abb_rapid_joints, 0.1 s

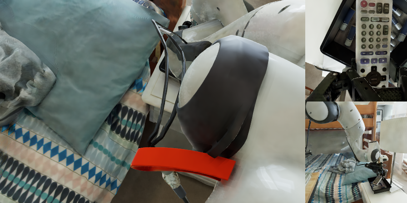R joints -17 54 23 -98 -51 160 17, 704 85 266, 28 3 -96, -41 91 -9, 52. Camera 135 13 1123, 38 15 -91, 36 -93 0
MoveAbsJ [-17.3,53.8,22.8,-97.8,-50.7,159.7,16.6], vmax, fine, tool0;
g_MoveTo 51.8;

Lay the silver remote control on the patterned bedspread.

MoveAbsJ [-17.8,53.2,23.4,-98.2,-50.2,159.0,15.9], vmax, fine, tool0;
g_MoveTo 11.5;
